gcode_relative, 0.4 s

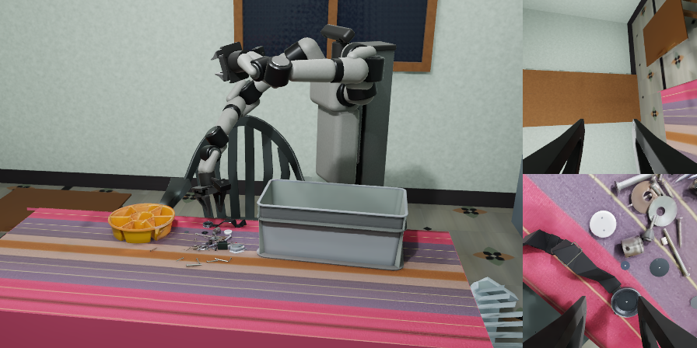R 465 64 60, -10 25 -96, 96 28 -3, 41. L 476 180 561, 35 -91 -23, -21 16 -96, 39. Camera 922 1757 829, -33 -88 -34, -94 35 0

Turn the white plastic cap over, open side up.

T1 G91 G1 X-11.8 Y20.3 Z-3.3 A-9.1 B-3.0 C-0.6 S36.6
T2 G91 G1 X0.0 Y0.0 Z0.0 A0.0 B0.0 C0.0 S40.3
